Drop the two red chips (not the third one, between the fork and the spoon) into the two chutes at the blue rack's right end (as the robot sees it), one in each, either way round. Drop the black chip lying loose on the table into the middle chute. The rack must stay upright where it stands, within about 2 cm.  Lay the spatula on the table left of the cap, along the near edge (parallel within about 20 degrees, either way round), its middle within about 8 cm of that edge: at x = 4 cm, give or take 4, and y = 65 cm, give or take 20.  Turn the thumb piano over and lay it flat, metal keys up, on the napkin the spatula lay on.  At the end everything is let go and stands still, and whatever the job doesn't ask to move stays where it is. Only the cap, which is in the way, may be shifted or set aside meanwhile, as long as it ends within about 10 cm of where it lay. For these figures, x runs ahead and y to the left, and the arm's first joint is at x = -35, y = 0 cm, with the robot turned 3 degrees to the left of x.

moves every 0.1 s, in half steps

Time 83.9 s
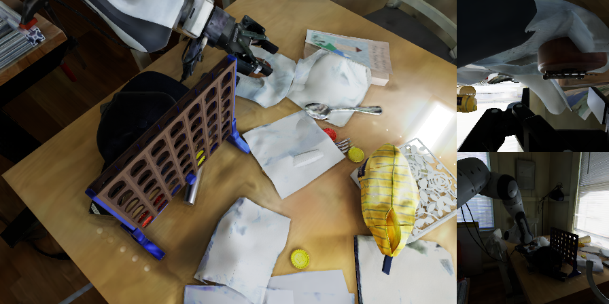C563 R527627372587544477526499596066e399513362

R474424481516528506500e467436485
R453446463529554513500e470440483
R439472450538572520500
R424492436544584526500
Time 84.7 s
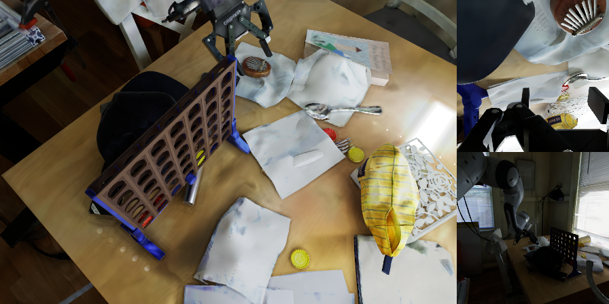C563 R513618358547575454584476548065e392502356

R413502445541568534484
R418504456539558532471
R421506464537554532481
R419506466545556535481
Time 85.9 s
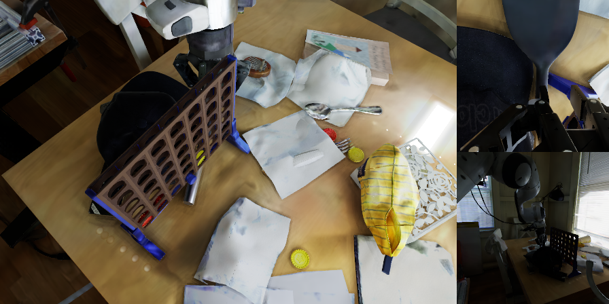C563 R492620338502599483598495480030e385501337

R486514521507502511500
R486512517507502511500
R486512517507502511500
R489510513505502511500
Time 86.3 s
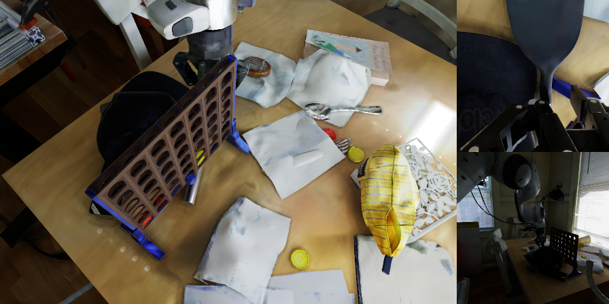C563 R491621340499599486598498479030e386502337

R493508509503502506500
R497504506
hold
hold
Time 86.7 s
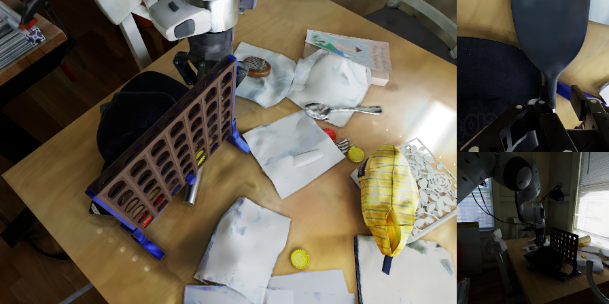C563 R491622341497599487598500478030e387503336

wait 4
R493520493
R489540489500502500500
R487560485
R489572485
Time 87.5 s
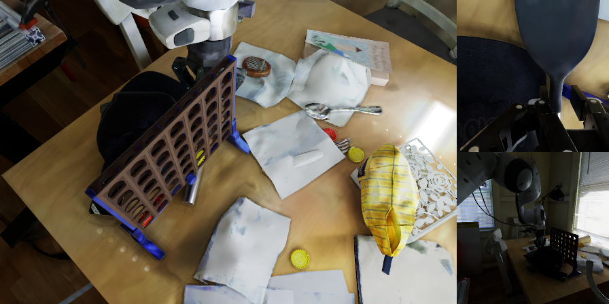C563 R489626340494599488597503478030e387504336

R497564488
R505552490497500494500
R509538493495500493500
R511530493495500493500
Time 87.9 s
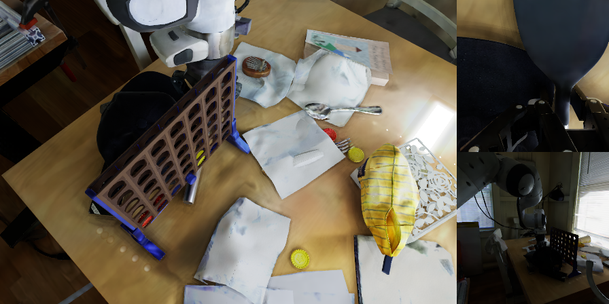C563 R487633339493599489597504478031e389508335

R513520493495502491500
R511518493495502493500
R509516493497502494500
R509516493497502494500
R509516495495502493470
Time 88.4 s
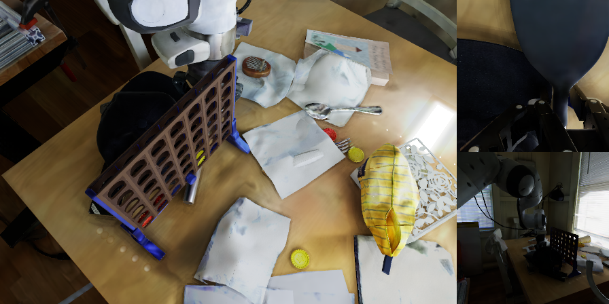C563 R488633339494599488597504478029e389508335

R507516495495502493470
R506514497497502494472
R504508498498502496480
R502508498498500496480
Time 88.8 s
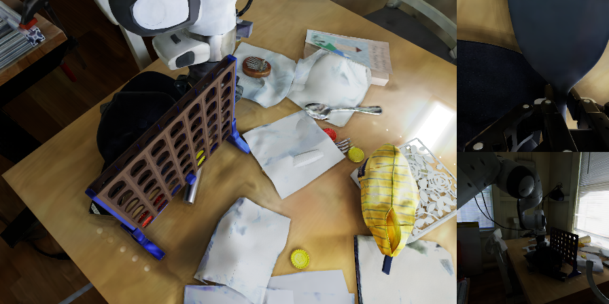C563 R489634339495599487597502477020e389509335

R500508498498500498481
R498508500
R498506500
R498506500
R498506500
R498506500
R498506500
R498506500
R498506500
R498506500
R498506500
R498506500
R498506500
R498506500
R498506500
R498506500
R498506500
R498506500
R498486502508500497490
R498466502515500495490
